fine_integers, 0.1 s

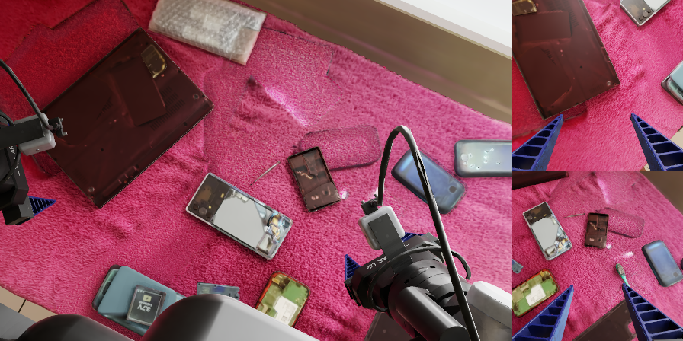R 319 -96 122, 33 47 -82, 82 -57 0, 66. L 215 368 111, 30 -30 -90, -70 -71 0, 89. Camera 136 -9 1121, 21 10 -97, 44 -90 0
31939,-9556,12150,-24399,-12806,-7736,6597,21546,36818,11135,26912,-11061,6048,8860

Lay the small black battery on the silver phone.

35614,-13867,12820,-25410,-11312,-8041,6636,21537,36817,11125,26911,-11065,6050,8936
